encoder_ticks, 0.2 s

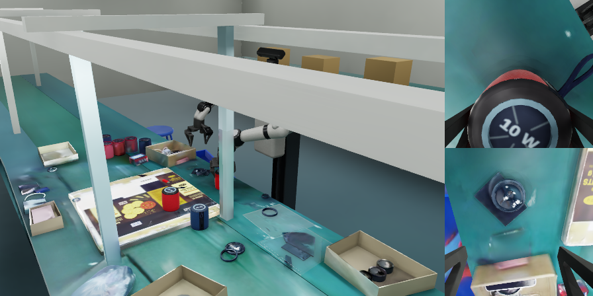R joints -55 72 -74 -141 -8 58 -57, 322 -179 174, 5 -1 -100, 100 1 5, 90. L joints -42 48 -74 -116 -14 21 -60, 310 35 67, -18 -29 -94, -86 51 0, 76. Camera 1289 1517 859, -52 -78 -34, -83 55 0
1424,2871,1206,449,1960,2711,1399,90,1565,2595,1209,730,1887,2289,1371,76

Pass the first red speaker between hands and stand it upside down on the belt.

1450,2896,1262,457,2036,2671,1416,89,1556,2603,1214,714,1900,2301,1368,62
